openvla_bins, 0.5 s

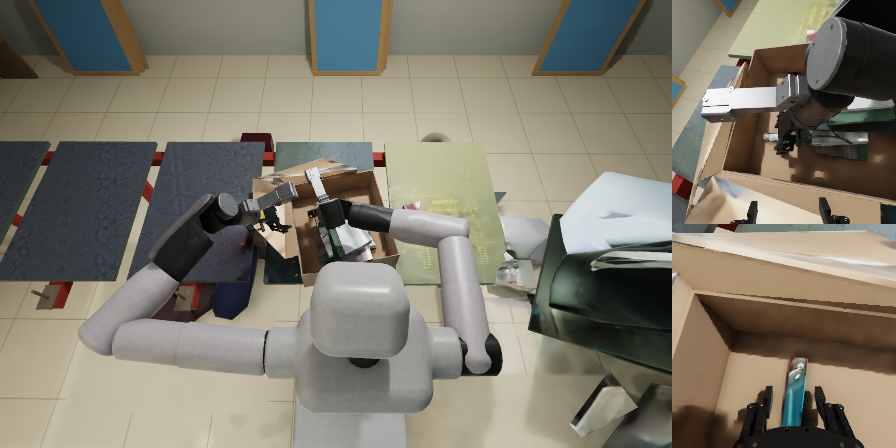R -59 -48 1233, -18 -5 98, 94 -30 16, 46. L -160 -26 1056, 43 0 90, 36 92 -18, 70. Camera 1099, -1 -48 -88

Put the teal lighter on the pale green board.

128 131 134 128 128 128 0 128 128 128 128 128 128 255
